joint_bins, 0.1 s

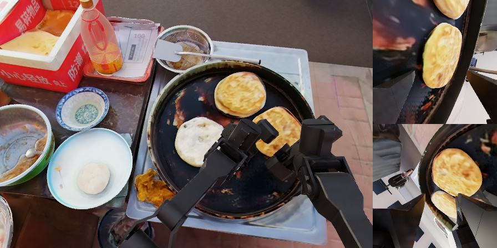R joints -6 77 54 -21 16 130, 374 -332 158, 66 -33 -67, -35 66 -67, 53. L joints -48 143 114 -8 12 -82, 412 -271 60, 37 -72 -58, 27 -52 81, 86. Camera 152 -3 753, 46 -6 -89, -13 -99 0

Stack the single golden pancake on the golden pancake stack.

128 128 128 128 128 128 160 128 129 128 129 128 128 255
